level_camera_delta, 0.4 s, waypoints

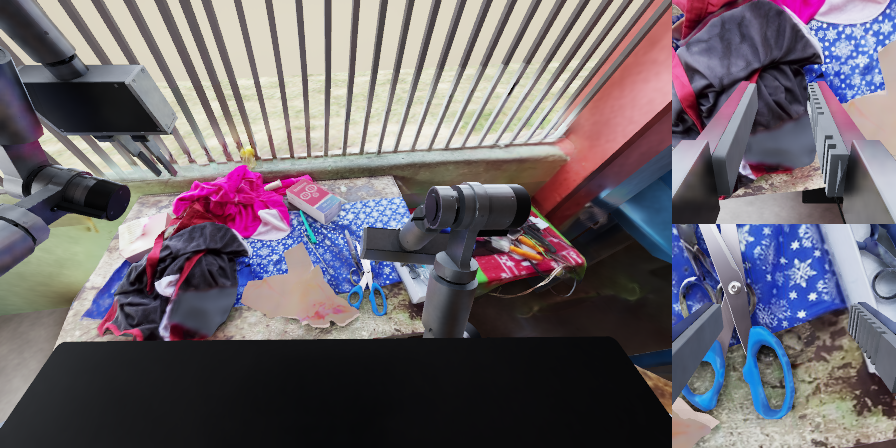R 131 496 275, 2 96 29, 100 1 -10, 57. L -334 273 353, 0 99 15, 100 0 1, 23. Base. Head 0 52. Camera 610, 0 78 62, 100 0 0

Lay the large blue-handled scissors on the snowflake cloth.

R450571441496499501499 L500500500500500500499 B500500500
